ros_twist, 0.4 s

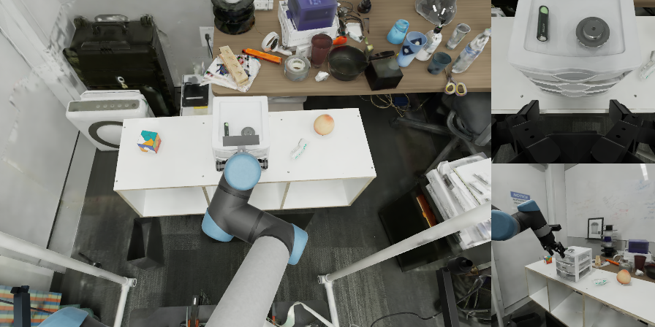R 577 -75 472, 50 2 -87, 5 -100 0, 85. Camera 158 -86 1303, 45 0 -89, -1 -100 0

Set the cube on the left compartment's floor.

twist: {linear: {x: 0.001, y: 0.163, z: -0.053}, angular: {x: -0.02, y: -0.05, z: -0.09}}
gripper: {position: 0.085}
